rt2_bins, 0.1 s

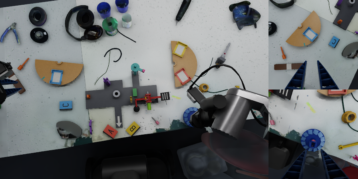R 230 -319 102, -1 -1 -100, 48 -88 1, 35. L 416 364 178, 21 -35 -91, -86 -50 0, 25. Camera 241 -57 859, 17 -2 -99, -11 -99 0

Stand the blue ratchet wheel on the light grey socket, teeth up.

0 127 128 126 128 128 128 169 128 128 128 128 128 128 192
